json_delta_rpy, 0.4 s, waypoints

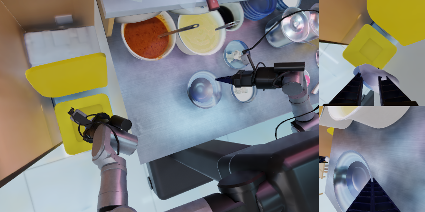R 319 -53 68, 33 63 -71, 21 -78 -59, 3. L 271 513 -32, 26 24 -93, 65 -76 -1, 29. Camera 278 495 887, -1 -30 -96, -25 -92 29

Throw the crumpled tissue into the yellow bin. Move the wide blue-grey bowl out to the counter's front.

{"right": {"position": {"x": -1.4, "y": 2.5, "z": -14.0}, "rotation": {"roll": 0.1, "pitch": -0.1, "yaw": -0.1}, "grip": 0.00}, "left": {"position": {"x": 3.7, "y": 13.5, "z": -14.0}, "rotation": {"roll": 0.1, "pitch": -0.8, "yaw": 3.0}, "grip": 0.00}}
